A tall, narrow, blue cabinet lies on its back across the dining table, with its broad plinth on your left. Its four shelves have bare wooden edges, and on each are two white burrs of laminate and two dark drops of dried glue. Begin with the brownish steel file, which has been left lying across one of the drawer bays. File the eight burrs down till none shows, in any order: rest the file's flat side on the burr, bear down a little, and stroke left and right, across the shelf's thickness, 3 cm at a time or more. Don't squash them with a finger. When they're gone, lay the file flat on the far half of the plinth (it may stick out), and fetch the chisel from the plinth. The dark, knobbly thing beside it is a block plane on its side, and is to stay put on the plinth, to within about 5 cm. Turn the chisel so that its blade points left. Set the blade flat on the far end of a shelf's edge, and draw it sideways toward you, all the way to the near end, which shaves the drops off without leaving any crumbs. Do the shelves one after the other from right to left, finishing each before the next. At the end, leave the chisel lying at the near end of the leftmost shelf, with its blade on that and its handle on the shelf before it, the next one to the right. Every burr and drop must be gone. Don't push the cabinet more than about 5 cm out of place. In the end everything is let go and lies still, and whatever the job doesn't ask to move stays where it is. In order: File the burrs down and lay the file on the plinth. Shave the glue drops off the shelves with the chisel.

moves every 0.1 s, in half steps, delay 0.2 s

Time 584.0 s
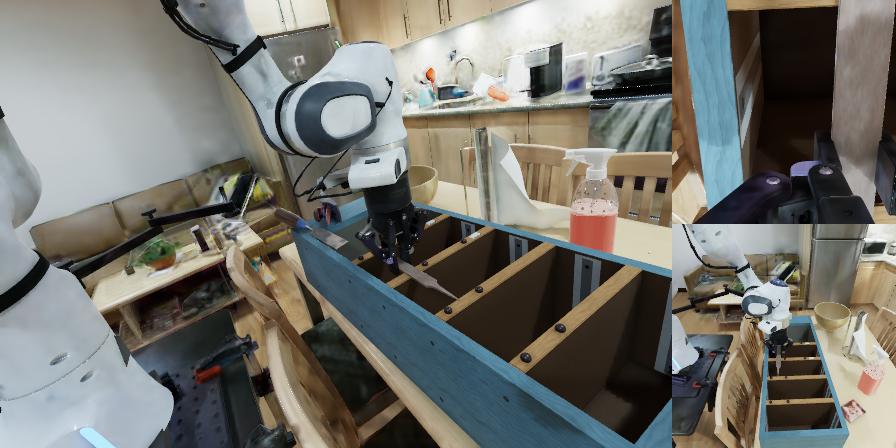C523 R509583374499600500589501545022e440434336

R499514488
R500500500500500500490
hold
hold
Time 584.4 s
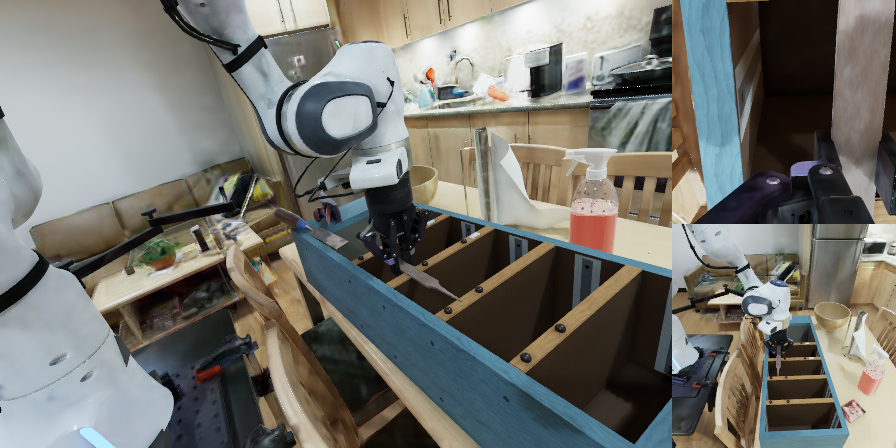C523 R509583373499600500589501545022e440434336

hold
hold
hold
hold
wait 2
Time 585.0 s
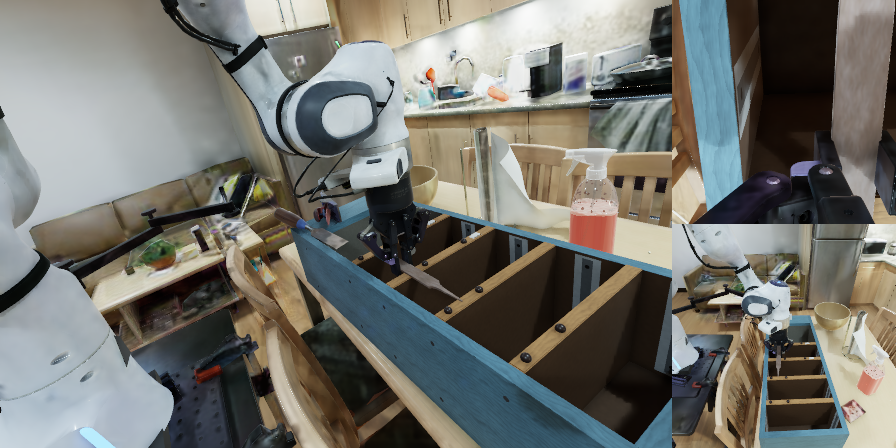C523 R510583373500600499589500545022e440434336

hold
hold
hold
R500484500
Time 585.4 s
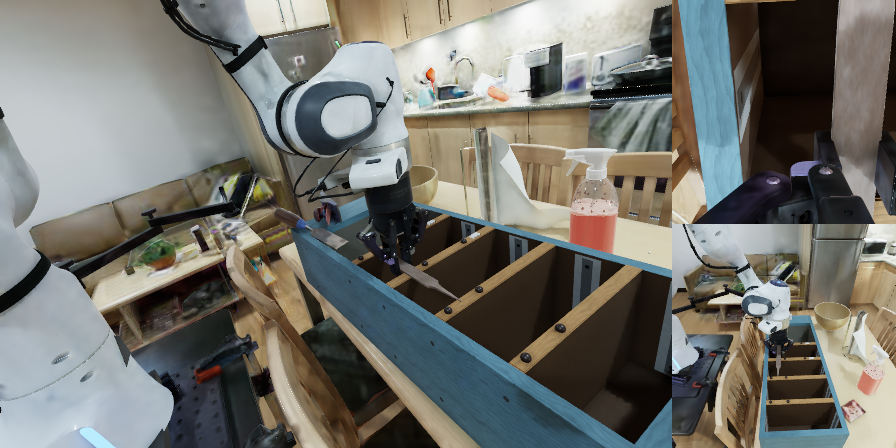C523 R509583373500600500589501545022e440434337

R502466501
R520458519
R535452538500496500490
R560460567500494500490
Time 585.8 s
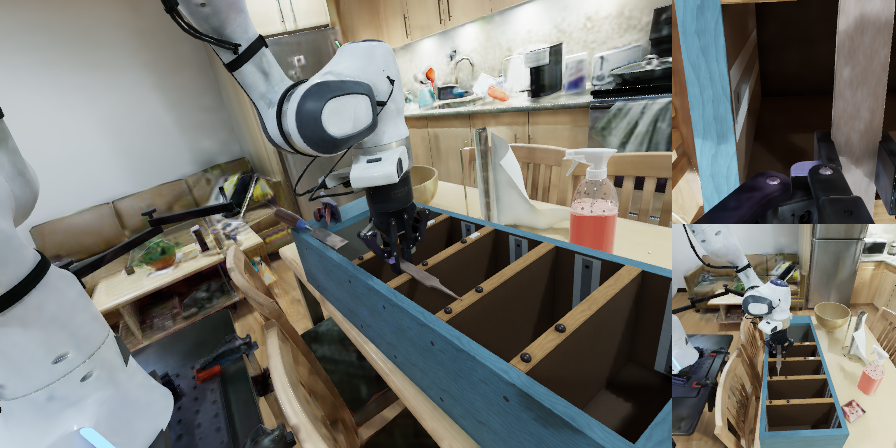C523 R510583374500600500589500545022e440434337

R580470590500490500490
R593488603501490503490
R601504610500490504490
R596516598500492504490
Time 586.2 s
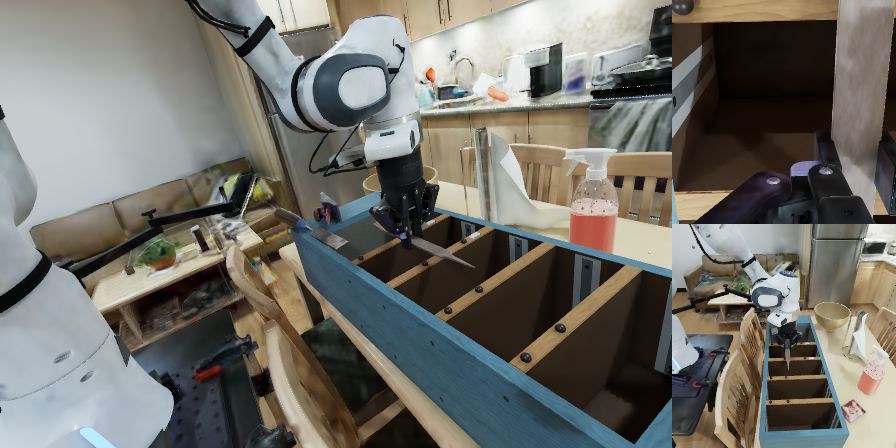C523 R519576383501600501588499548022e441435339

R588522587500492504490
R568530566498494504490
R552534549
R533536528
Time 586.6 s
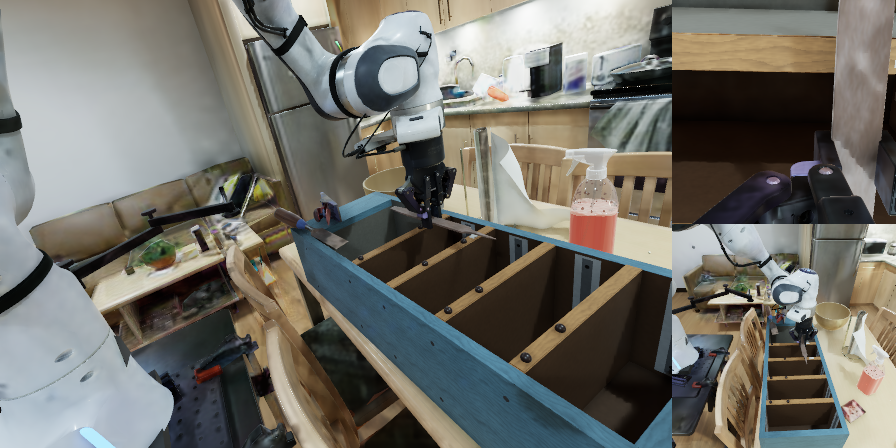C523 R532577398501600501586499552022e450443346

R520534514
R513522505
R508510502
R509500500
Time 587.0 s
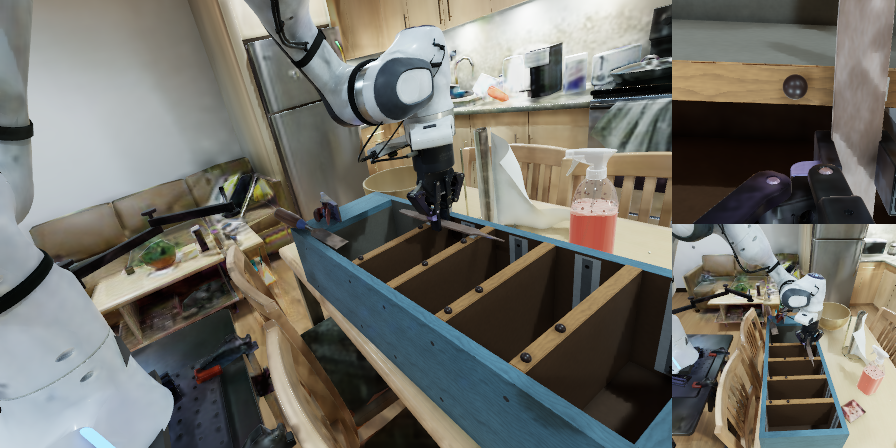C523 R535582402500600501585500552022e455448349

R505500498
R505500498
R504500497
R504498497
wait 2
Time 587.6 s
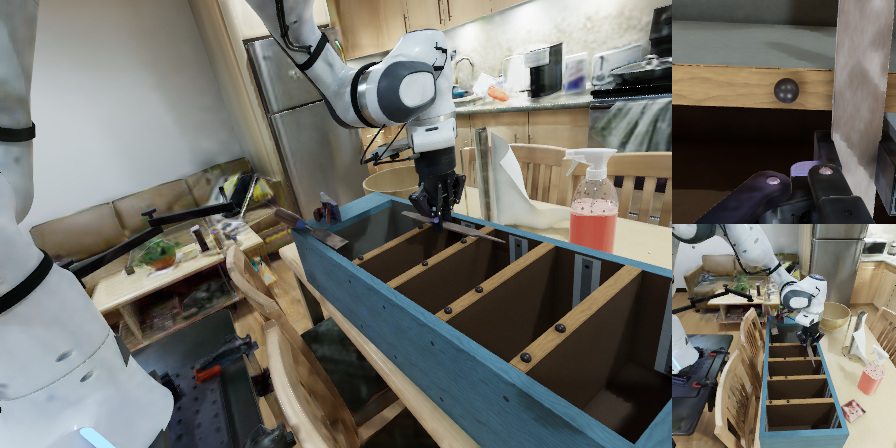C523 R536583402500600501585500552022e456449350

hold
hold
hold
hold
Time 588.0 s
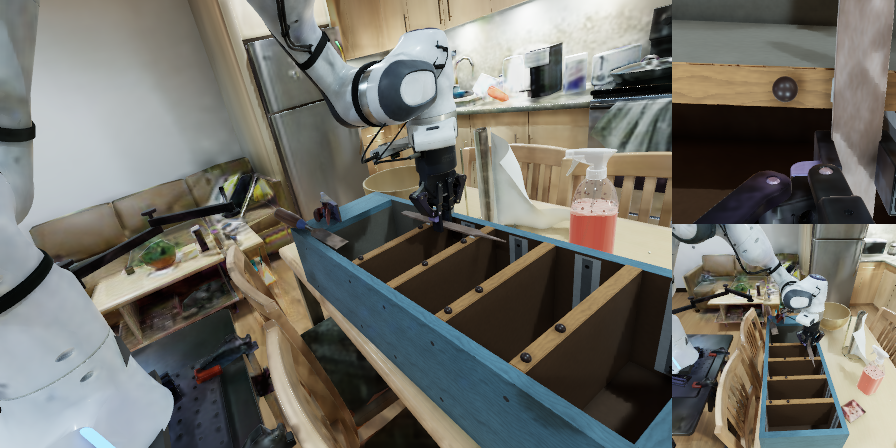C523 R536582402499600501585500552022e456449350

hold
hold
hold
R511500483
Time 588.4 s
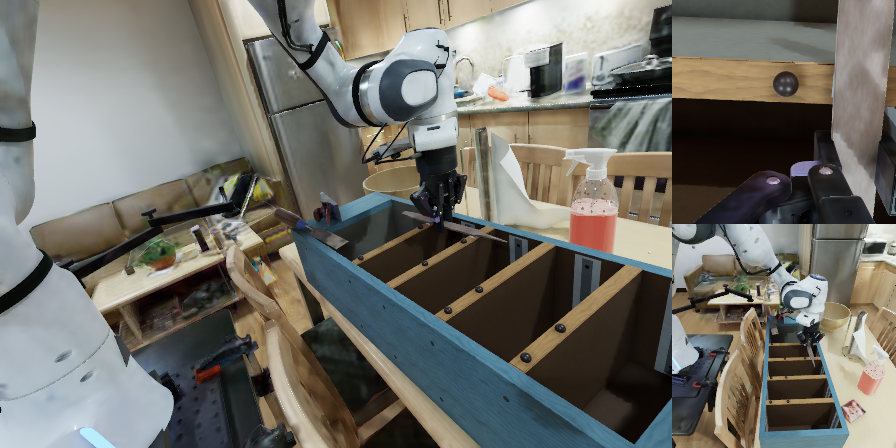C523 R536582401499600500585500553022e456449349

R520504465
R530508450
R533510443
R531510448
R526510457
R503514495
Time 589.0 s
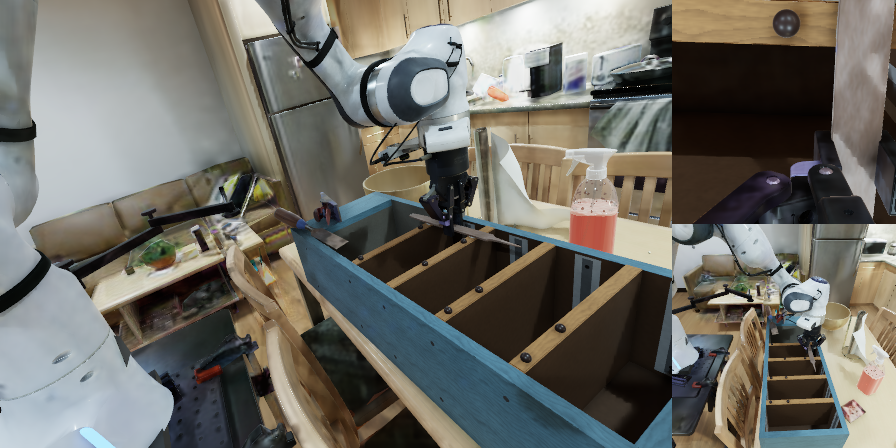C523 R541583394499600500586500552022e457449347

R484512528
R468512553
R458512569
R460512565
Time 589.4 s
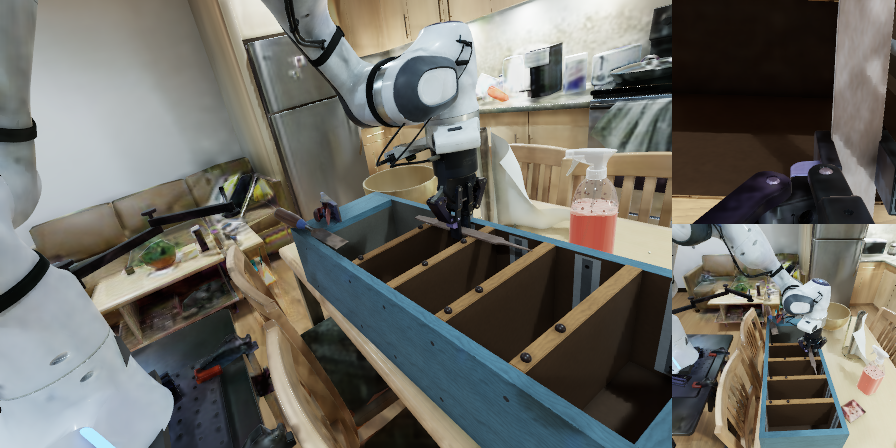C523 R541583393499600501585500552022e458449346

R466512554
R492512512
R513512475
R529512447
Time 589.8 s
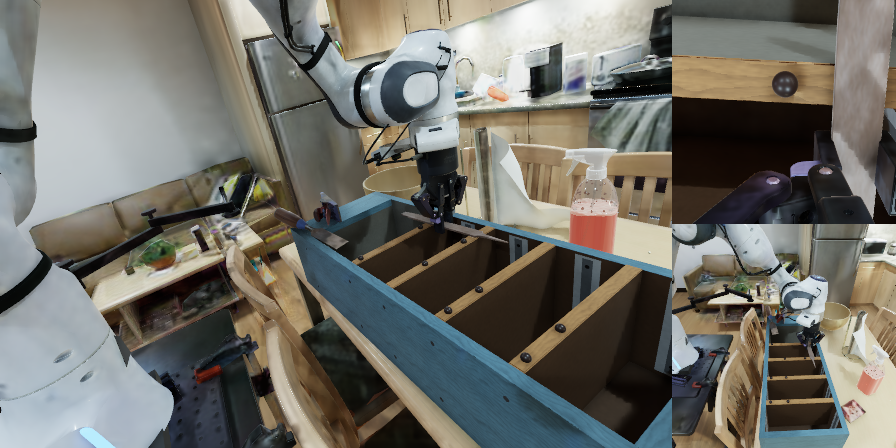C523 R536583403499600501584501554022e457449349

R539514432
R538514434
R531514444
R507514486
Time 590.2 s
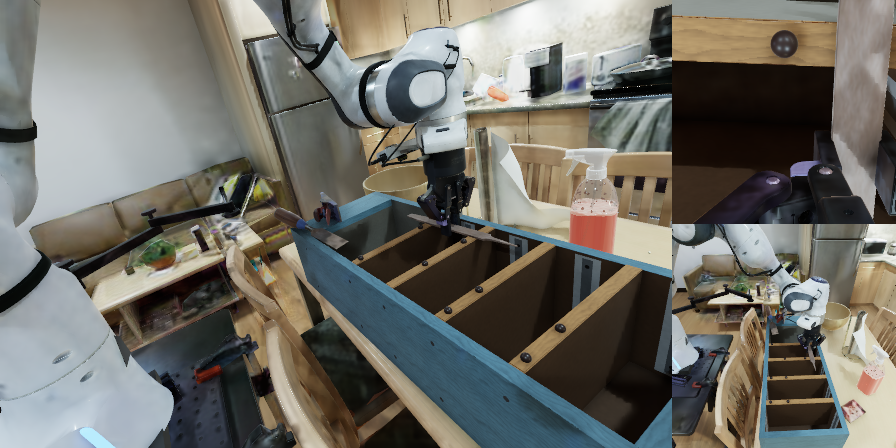C523 R540583395499600500585501552022e458450347

R484514523
R469514552
R458514569
R460514565
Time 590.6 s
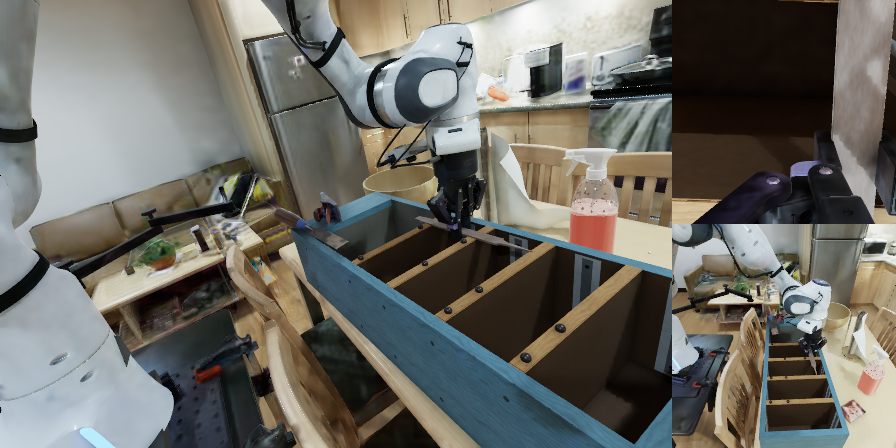C523 R541583393499600500585501552022e458450346

R463514555
R489514512
R508518479
R516518468
